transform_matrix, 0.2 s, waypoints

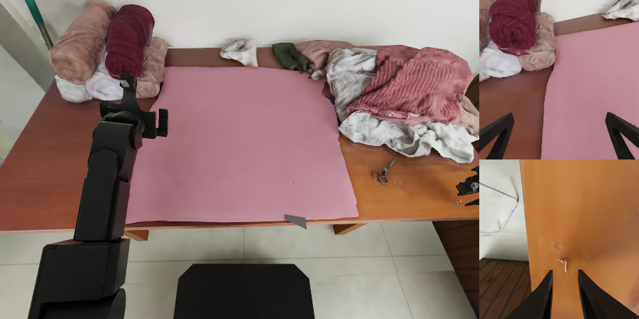R 417 -587 25, -3 2 -100, 99 11 -3, 26. L 611 278 143, 86 10 -51, 0 -98 -18, 99. Base. Camera 219 26 567, 51 0 -86, 0 -100 1
right matrix: -0.110 0.994 -0.028 0.417 0.994 0.110 0.017 -0.587 0.020 -0.026 -0.999 0.025; gripper: 0.026
left matrix: 0.517 0.004 0.856 0.611 -0.155 -0.983 0.098 0.278 0.842 -0.183 -0.508 0.143; gripper: 0.099
base: 0.000 0.000 0.000

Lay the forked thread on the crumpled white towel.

right matrix: -0.113 0.993 -0.034 0.412 0.994 0.113 0.010 -0.585 0.014 -0.033 -0.999 0.019; gripper: 0.028
left matrix: 0.519 0.004 0.855 0.611 -0.154 -0.983 0.098 0.278 0.841 -0.182 -0.510 0.143
